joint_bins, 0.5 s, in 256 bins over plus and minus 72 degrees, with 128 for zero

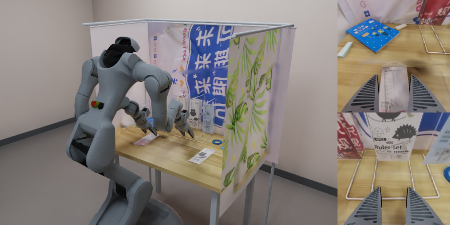R joints -40 7 -24 -89 27 -59 -39, 591 12 25, 61 6 -79, 10 -100 1, 67. L joints 76 10 3 -131 -37 60 39, 436 241 32, 62 12 -77, 18 -98 0, 82. Camera -992 -1146 915, 72 61 -34, 65 -76 0

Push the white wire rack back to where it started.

128 128 128 128 128 128 128 140 128 128 128 128 128 128 128 173
